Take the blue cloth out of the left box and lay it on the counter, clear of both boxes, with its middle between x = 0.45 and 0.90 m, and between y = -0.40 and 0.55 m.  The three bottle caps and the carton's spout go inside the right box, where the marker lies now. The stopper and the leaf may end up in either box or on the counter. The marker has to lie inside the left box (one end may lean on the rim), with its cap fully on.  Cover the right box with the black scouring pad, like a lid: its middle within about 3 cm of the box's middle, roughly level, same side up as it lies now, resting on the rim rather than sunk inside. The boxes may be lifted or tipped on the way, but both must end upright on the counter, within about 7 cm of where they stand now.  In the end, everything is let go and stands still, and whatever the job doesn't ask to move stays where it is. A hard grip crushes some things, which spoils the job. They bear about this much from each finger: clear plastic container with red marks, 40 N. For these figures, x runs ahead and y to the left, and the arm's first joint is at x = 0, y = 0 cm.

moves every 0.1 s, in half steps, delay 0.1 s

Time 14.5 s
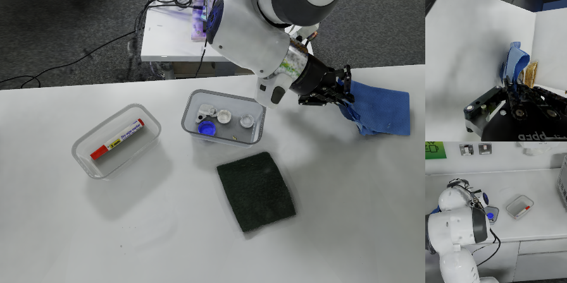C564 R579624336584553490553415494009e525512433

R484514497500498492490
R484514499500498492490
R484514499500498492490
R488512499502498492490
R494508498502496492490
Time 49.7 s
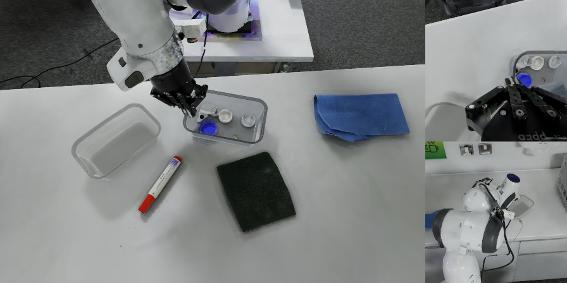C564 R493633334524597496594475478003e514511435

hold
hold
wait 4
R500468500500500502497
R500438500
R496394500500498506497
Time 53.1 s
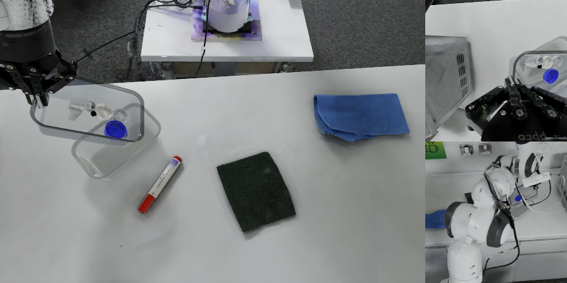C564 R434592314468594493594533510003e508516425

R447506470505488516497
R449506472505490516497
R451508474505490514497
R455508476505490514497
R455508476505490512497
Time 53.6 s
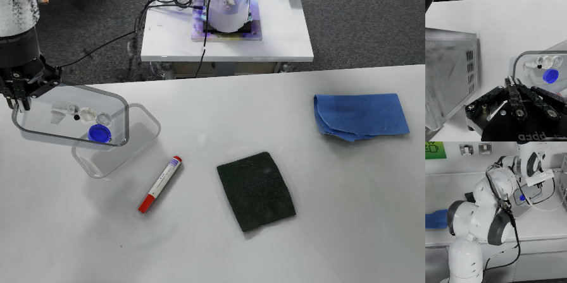C564 R429591311463592492592538513003e507517423

R457508476505492512497
R457508476507492512497
R461510480507492512497
R467512481506492510497
R471514483504494508497
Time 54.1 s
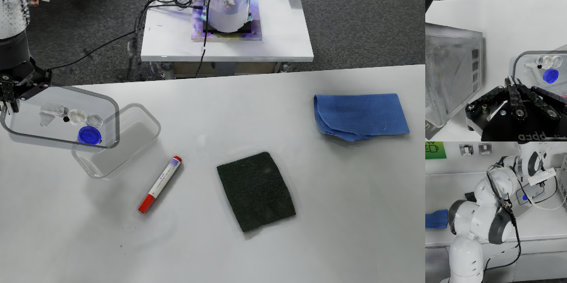C564 R425590310460591492590541515003e506518422

R475512483504494506497
R475512485504494506497
R475512485504494506497
R479512487504496506497
R487510489
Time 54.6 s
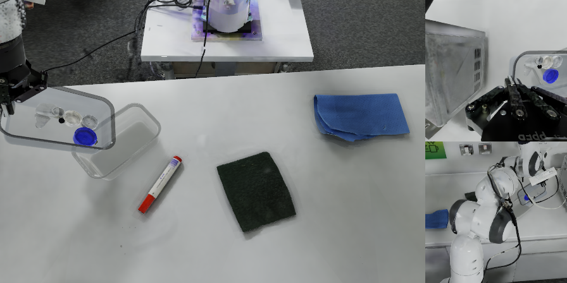C564 R423591309458590492589543517003e506519420

R496506492
R502500496
R504496500
R504494504
R502496504
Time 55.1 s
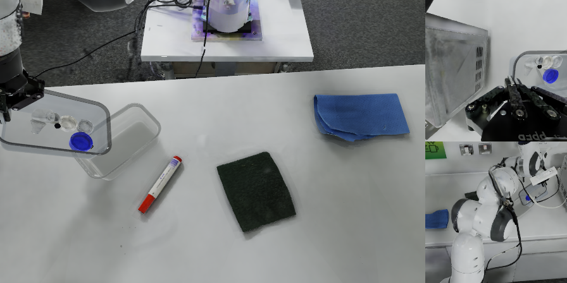C564 R421592307457590493588544518003e505521418

R502498506
R504500506
R504500506
R504500506
R504500506
R504500506
R510492508497500512497
R516484509493500526497
R524480509490500540497
R536480510488500547497
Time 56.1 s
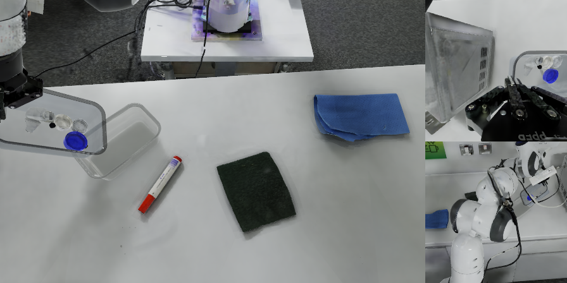C564 R421590307449586492584551518003e506520419

R539484512486500549497
R537486514484500547497
R537486518482500547497
R537484518482500545497
R545486520482500543497
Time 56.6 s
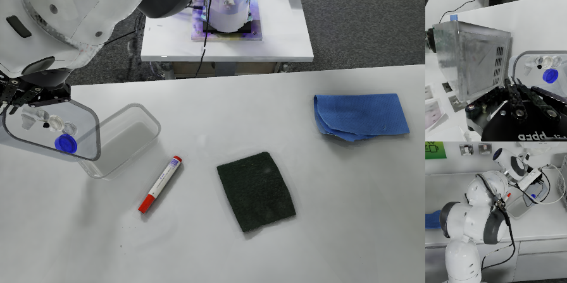C564 R426586308423563487561578515003e512516425

R551488522484500543497
R555490526486502543497
R557490528486504545497
R559492527486504543497
R559492525486502543497
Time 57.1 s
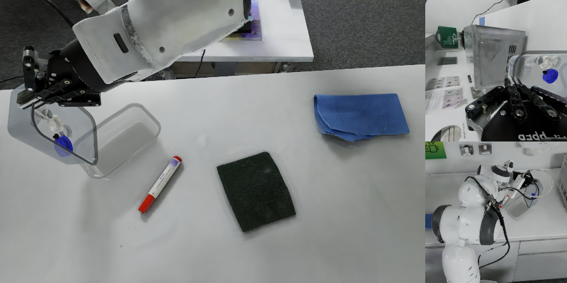C564 R435584309409537482536593509003e517514428

R557494524488502541497
R549494522490502536497
R541496518489502530497
R525498513491502520497
R518500509493502516497
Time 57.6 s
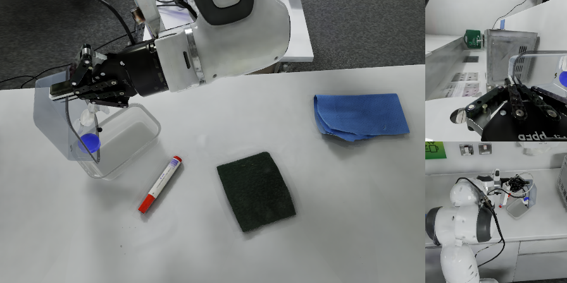C564 R445583312403514480513599504003e521514428

R514502507495502516497
R514502505495502516497
R518504505495502516497
R520506503495502516497
R520506503495502516497
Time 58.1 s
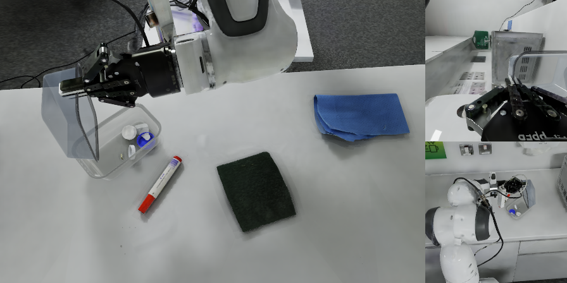C564 R448583314402505480505600502003e522514427

R514506501495500512497
R508504500496500508497
R502502500496502506497
R500500502496502504497
hold
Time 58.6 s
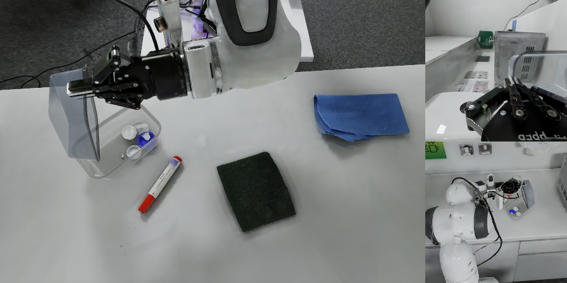C564 R450583314402500480500600501003e523515425

hold
hold
hold
hold
R496500498
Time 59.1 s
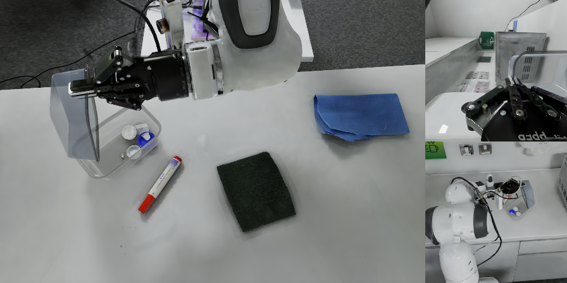C564 R451584314402499481499600499003e524516425

R496498498
R496498498
hold
hold
hold
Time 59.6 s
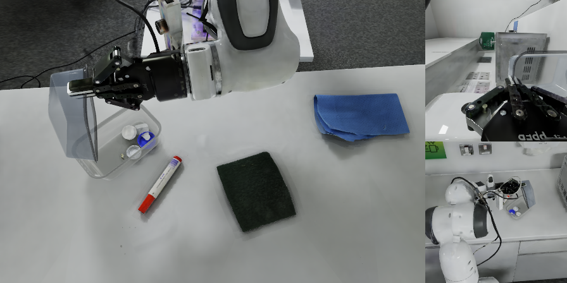C564 R450583314402498481498600499003e524516425

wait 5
R492500498503500486497
R486498497507500472497
R480498497510500456497
R476492503514500445497
R478488507513500439497
R484486511513500439497
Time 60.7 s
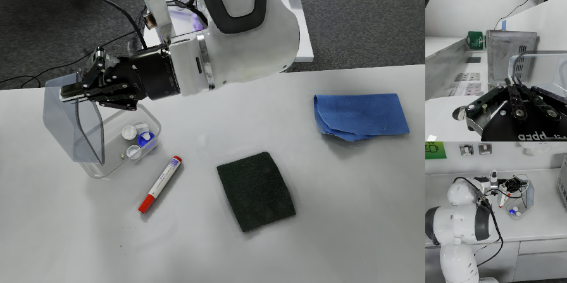C564 R447584312403516482516599503003e522514427

R492490510511498439497
R500496510511498439497
R511500512511498439497
R517500513511498441497
R531502519509498442497
